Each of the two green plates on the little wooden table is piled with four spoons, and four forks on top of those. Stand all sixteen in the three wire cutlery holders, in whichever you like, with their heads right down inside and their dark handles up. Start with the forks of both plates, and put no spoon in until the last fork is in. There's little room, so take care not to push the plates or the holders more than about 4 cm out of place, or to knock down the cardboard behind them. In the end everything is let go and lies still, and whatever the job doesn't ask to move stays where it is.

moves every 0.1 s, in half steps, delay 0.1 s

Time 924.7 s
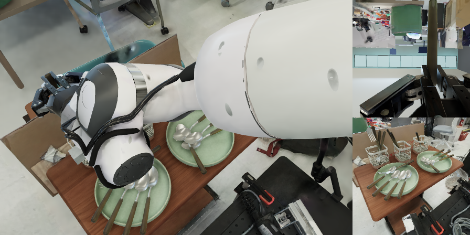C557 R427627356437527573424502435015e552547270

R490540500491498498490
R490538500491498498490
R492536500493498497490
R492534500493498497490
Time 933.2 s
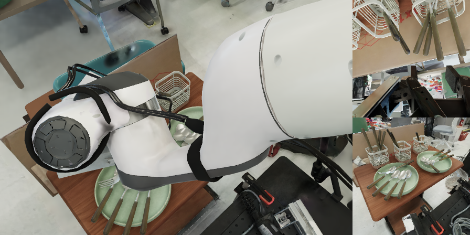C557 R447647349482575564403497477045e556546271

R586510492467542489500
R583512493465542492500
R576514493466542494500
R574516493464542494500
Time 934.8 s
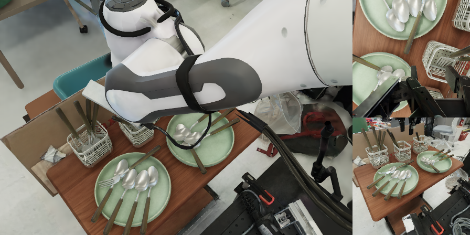C557 R477661350496600500417497556045e564547280

R541550474467540518500e518500508
R535556473468540522500e516500509
R531560474470540521500
R528548477479530515500
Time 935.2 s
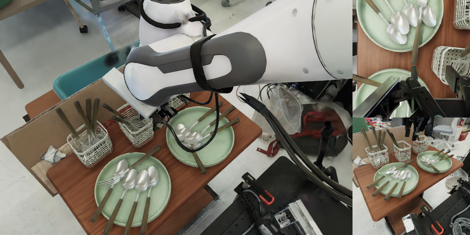C557 R481667349482597486430498571045e567548283

R524546480486522509500
R519540477489516505500
R515538476490514502500
R515534476490510502500
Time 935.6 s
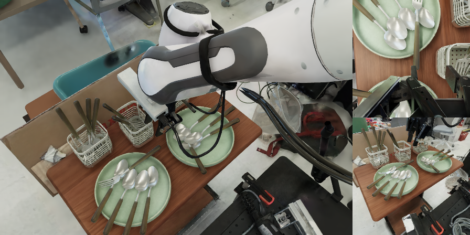C557 R483673349474595482438498578045e568550286

R515532478492508500500
R516530480494506499500
R516528480493506497500
R515522478495504497500
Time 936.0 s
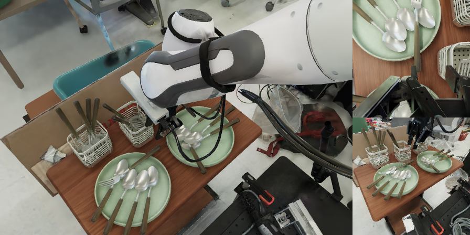C557 R482677349472594481440498580045e568551288

R515522478495504497500
R516522480495504497500
R516520480495504497500
R516516480495504497500
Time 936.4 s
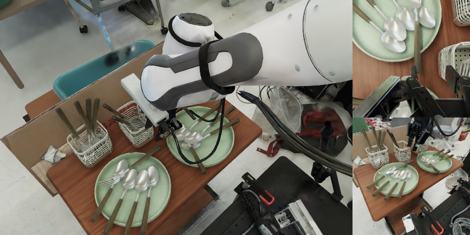C557 R482679349471594481440497580045e568552289

R518512479495502495500
R518510479495502495500
R518510479495502495500
R518510479495502495500
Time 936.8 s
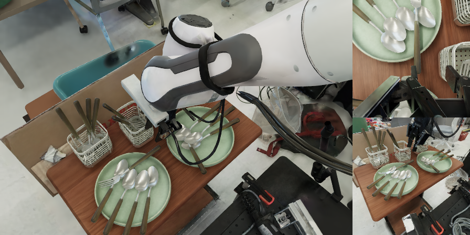C557 R482680349471594481440498580045e568552289

R516508482495502497500
R513502485
R508498490
R504494493
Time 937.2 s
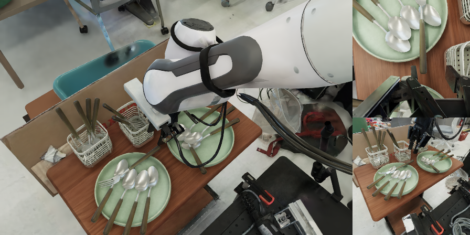C557 R484682347472594480441500581045e568552289

R503492495
R503492495
R501494498
R501496498
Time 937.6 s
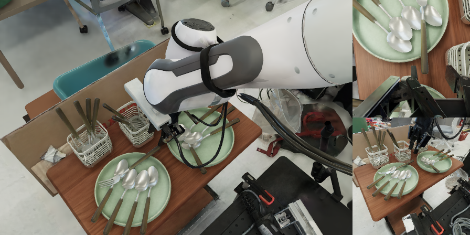C557 R484681347472594480441500581045e568552289

hold
hold
hold
hold
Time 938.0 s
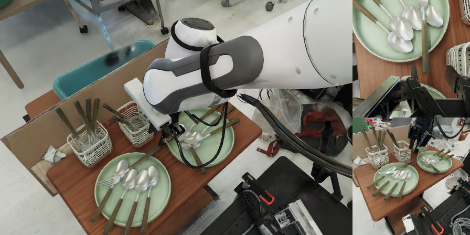C557 R485680346472594480441500581045e568552288

hold
R492530502500500500494
R486552501500500500494
R482564502
R481570508
R484568512
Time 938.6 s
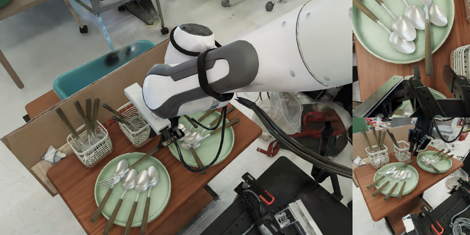C557 R484685345473594478441501581039e567553290

R487560515
R488548517
R488540519
R486534520
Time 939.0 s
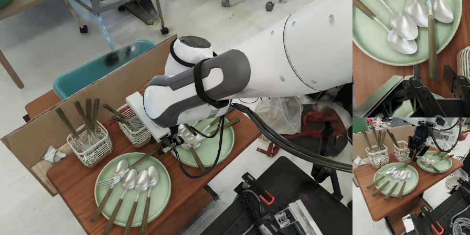C557 R484692344473594478441502581039e566556293

R486532520
R484528518
R487528515
R489528513
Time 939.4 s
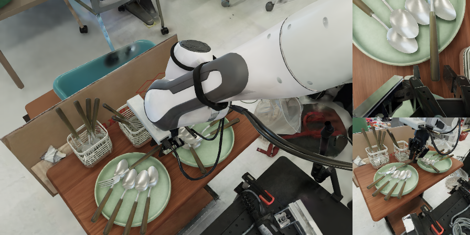C557 R485694344473594478441502581039e565557294

R490526511
R491524512
R491520512
R491518512
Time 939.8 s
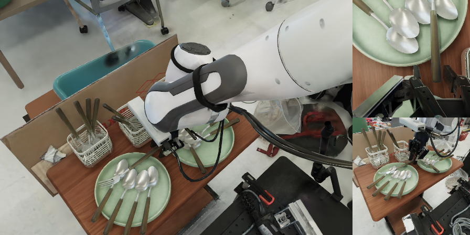C557 R485696344473594478441502581039e565558295

R491516512
R491516512
R490514511
R491510506
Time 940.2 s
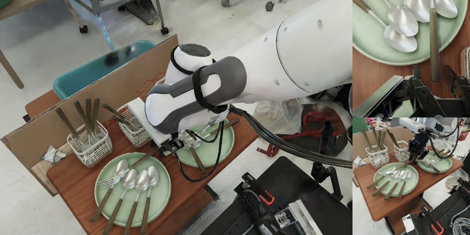C557 R484697345473594479441501580039e565559296

R491504506
R493498504
R493496504
R494496501
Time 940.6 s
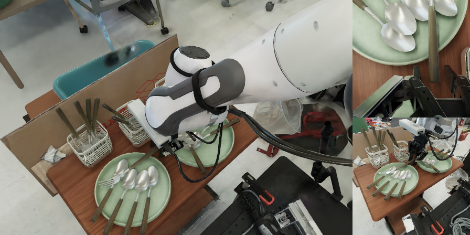C557 R484698345472594480440500580039e565560297

R496496499
R497498497
hold
hold
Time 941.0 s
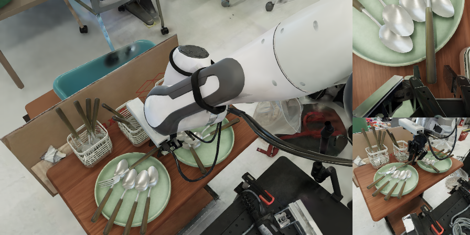C557 R483698346472594480441500581039e565560297

hold
hold
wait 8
R504498499500500498461
R504498499500500498461
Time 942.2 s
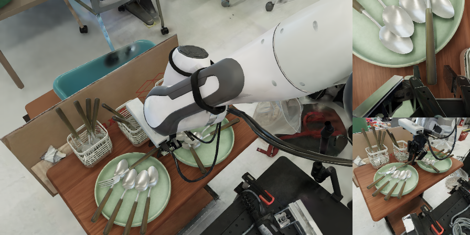C557 R483698345472594480441500581038e565560297

R502498500500500500464
R502496501500500500474
R502496501500500500485
R502496501500500500486
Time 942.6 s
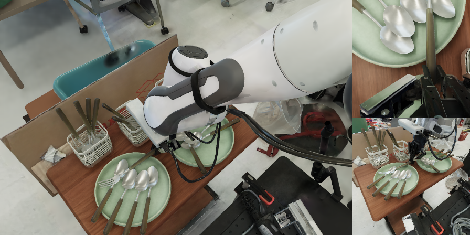C557 R483698345473594480441500581014e565560297

R503472503500500500486
R505450505500500500486
R508412506501494498490
R510382506505488495490
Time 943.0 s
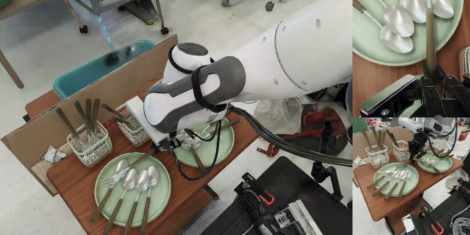C557 R483696346473594479441501580014e565559296

R509378504512476489490
R509386502520466481490
R502402500525462476490
R495414497529460475490
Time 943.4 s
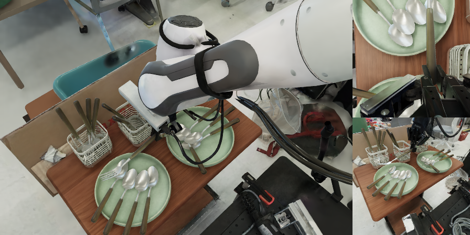C557 R485679348481597482432500573014e566552288

R485422499531460474490
R484424502531462476490
R481424506534462478490
R479424509534462480490
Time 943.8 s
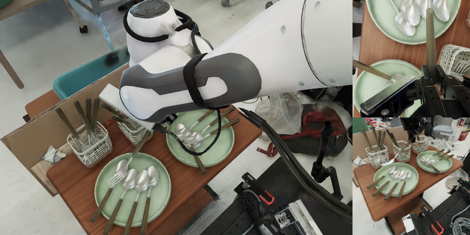C557 R482668348496600495418500557014e564548280

R475424508537462481490
R473424506537462481490
R468426505537460483490
R466426506538460485490
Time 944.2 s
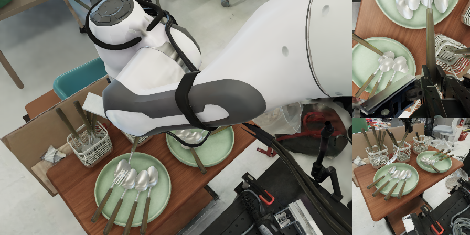C557 R479657350506599514408500540014e562545274

R464428504539460489490
R464428504539460491490
R459432501539460493490
R455434500540458497490
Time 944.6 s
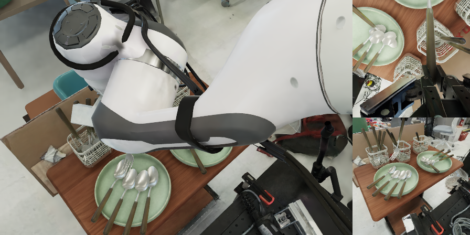C557 R474646352509593535402501521014e562543269

R452440497539456499490
R451444493539456501490
R449446491538456504490
R446450490538456505490
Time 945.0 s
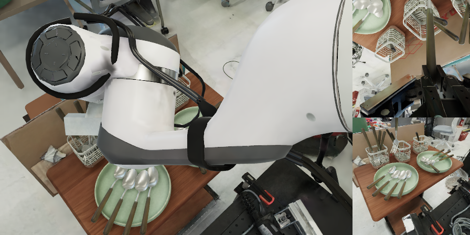C557 R466636355502584555400501501014e563541264

R442454489536456506490
R438460488537454508490
R431472487535454510490
R427482486535454510490
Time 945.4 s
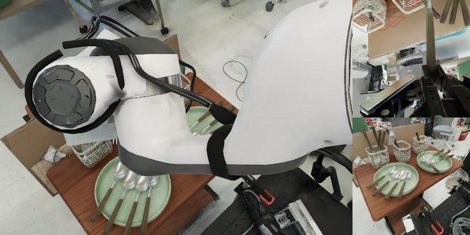C557 R457627357487570570402501481014e563540262

R423494487534456513490
R421506486530458514490
R434518482517466510490
R437524484510474508490
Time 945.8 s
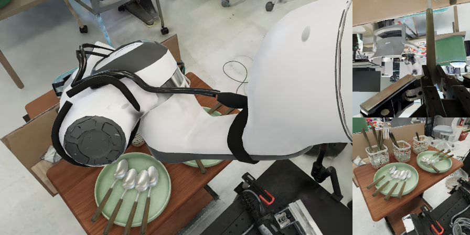C557 R449623358469552580407501463014e563541263

R439524485506480507490
R439524485503482505490
R445524486503484503490
R456530488500488502490
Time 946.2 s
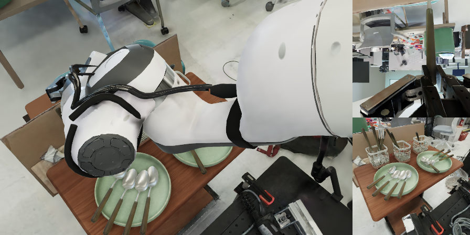C557 R443624358461545580410500457014e561542266

R466532487498490500490
R473536488498492499490
R476532487498494499490
R480532484498494499490
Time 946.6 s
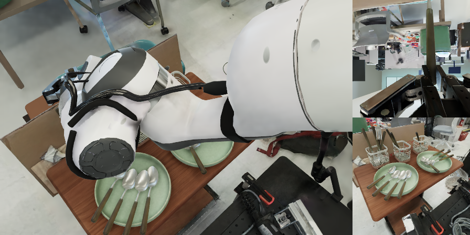C557 R440626358459544580411500455014e559544269

R482532484498494499490
R482530484498494499490
R484526483497494497490
R484522483497494497490
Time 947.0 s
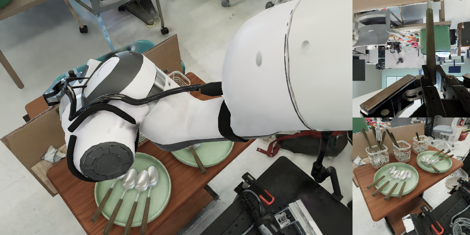C557 R440628359459543580411500455014e558544270

R484520483497494497490
R484518483497494497490
R484518483497494497490
R486518485498494499490
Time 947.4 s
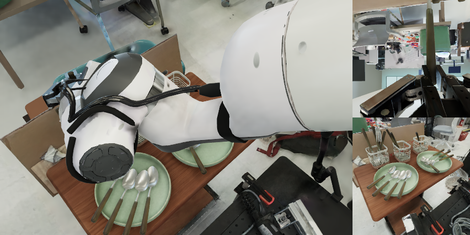C557 R439629358459544580411500455014e558545270

R491512490498494499490
R495506495
R498502499
hold
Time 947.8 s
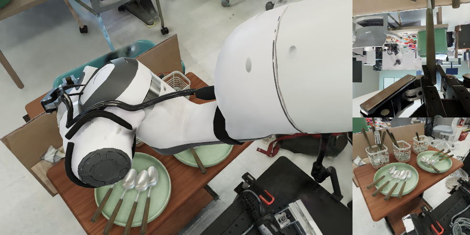C557 R438631357458544579412500453014e557545270

hold
hold
hold
hold
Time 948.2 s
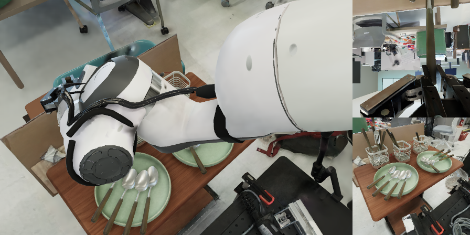C557 R437631356457545578412500452014e557545270

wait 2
R497528503498502499490
R489558505493502497490
R489556505493502497490
R492568502
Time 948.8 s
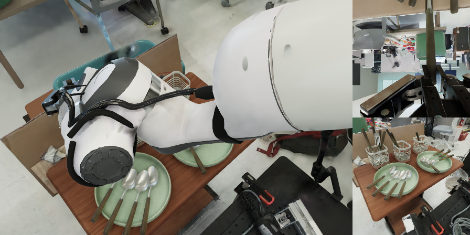C557 R437634356457547578412500452014e556546272

R496568501
R500564498
R501558498
R503548497
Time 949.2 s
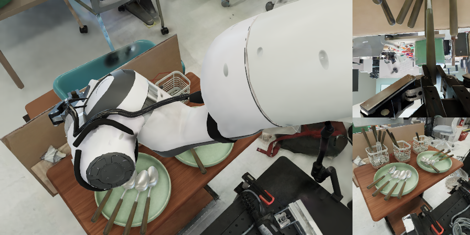C557 R437645356457549576413500451014e553549276

R503538497
R503524497
R504518499
R504516499
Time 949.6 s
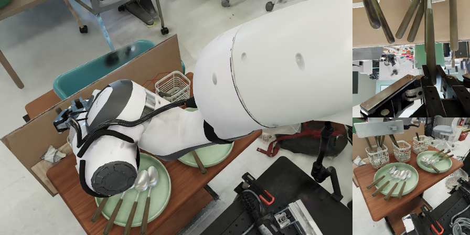C557 R437651356457549576413499451014e552551278

R504516499
R504514499
R507514496
R509512496
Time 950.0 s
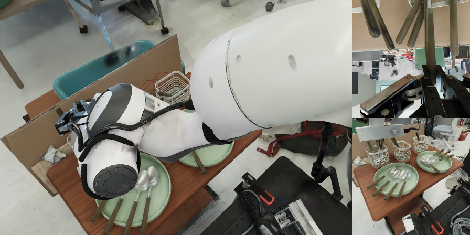C557 R437653356457549576413499451014e551552279

R511510495
R511506495
R511504495504504501490
R509502496
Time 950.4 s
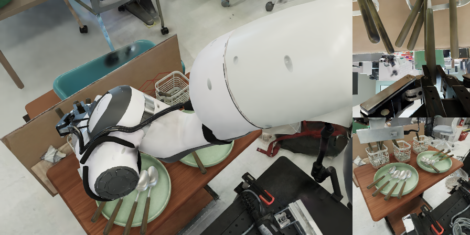C557 R437654355457549576413499451014e551553280

R511502495
R512502497504504499490
R512502497504506499490
R512502497
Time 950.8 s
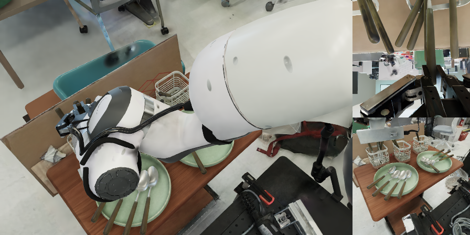C557 R437654355457548576413499451014e550553279

R510502498
R510502498
R506498499
R502496500
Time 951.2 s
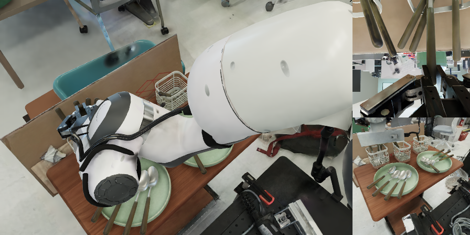C557 R438656355458548577412501452014e550553279

R500492500
R500492500
R500492500
R500494500
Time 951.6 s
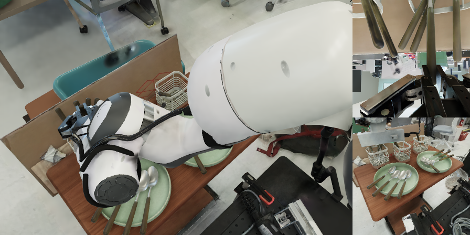C557 R439655355459548578412500453014e550552279

hold
hold
hold
hold
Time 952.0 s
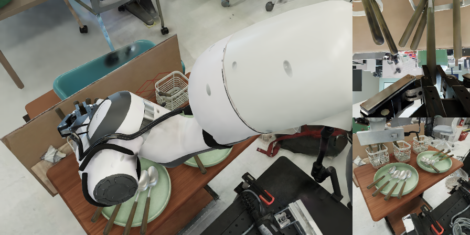C557 R439655355459547578412500453014e550552279

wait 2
R500502498500498500516
R500500498500498500516
R499498496500498500516
R499496496498498500508
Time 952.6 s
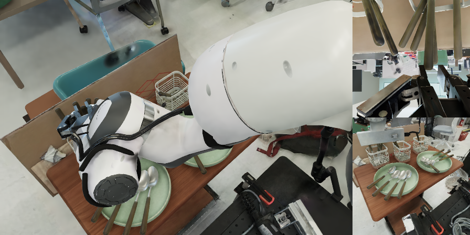C557 R439655355459548578412500453027e550552279

R508470482
R517446467496498499500
R529436446486506493500
R539436429476510485500
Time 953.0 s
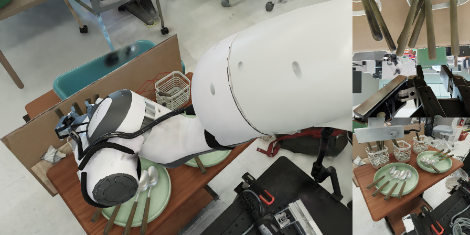C557 R439652353459549577411498454031e552550276

R537452438478510485500
R542466433474512484515
R547484428469516483515
R551496418462520480512
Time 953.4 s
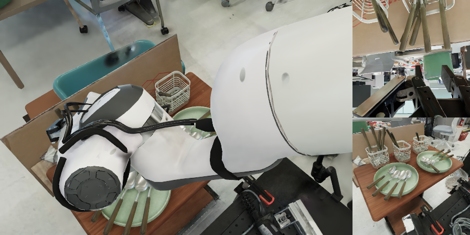C557 R443644342468562572408498461038e557544267

R552498414461520480500
R554504416459522481500
R555510417459522483500
R555520419459524483500
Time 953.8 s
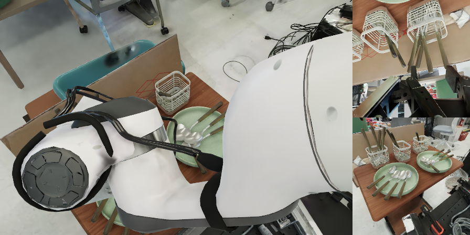C557 R449644328481579558404497473046e561541260

R553526420458524485500
R550536423456524488500
R546540426456522488500
R543546428455522490500
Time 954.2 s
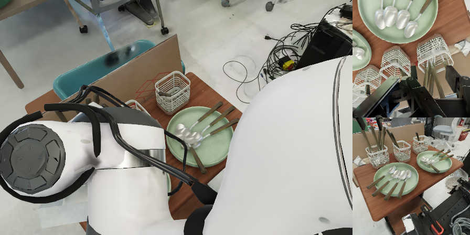C557 R456648315493591540401498487046e562539256

R541550429455522492500
R538554432454524494500
R536558432454524496500
R532564435452524499500
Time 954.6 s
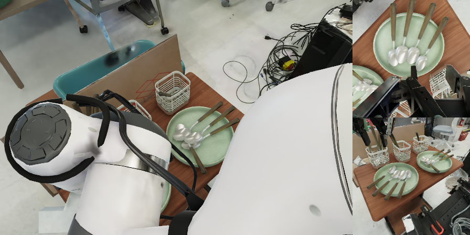C557 R462656304499598518400498501046e563539255

R528570436451522501500
R521576448453520503500
R511574460458518504500
R502566473466514506500
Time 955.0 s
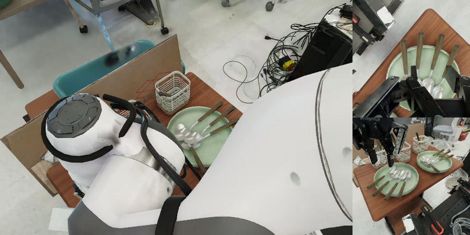C557 R467666294499600495401500514046e562540258

R492560483475510506500
R487552489482506504500
R486544493487502505500
R486536495489502505500
